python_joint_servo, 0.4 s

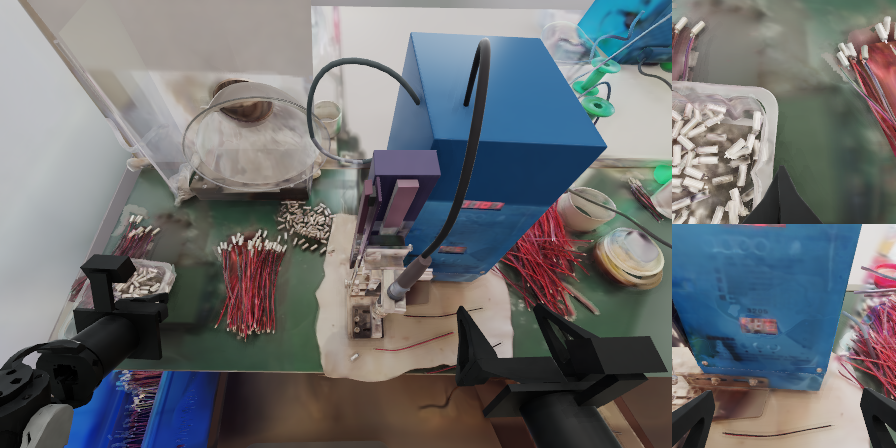R joints 31 -5 -2 125 -4 -27 0, 448 -244 152, 92 1 -38, 2 -100 1, 89. L joints -16 4 -1 -109 2 52 3, 496 221 36, 66 -5 -75, -7 -100 1, 0. Camera 394 -43 478, 47 -2 -88, -1 -100 2
right.servo_j([0.533, -0.079, -0.038, 2.179, -0.075, -0.472, 0.002])
right.gripper.move(0.089)
left.servo_j([-0.276, 0.071, -0.016, -1.908, 0.029, 0.911, 0.046])
left.gripper.move(0.000)

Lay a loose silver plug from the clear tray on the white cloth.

right.servo_j([0.525, -0.158, -0.063, 2.216, -0.109, -0.671, 0.094])
right.gripper.move(0.075)
left.servo_j([-0.282, 0.065, -0.024, -1.926, 0.031, 0.922, 0.040])
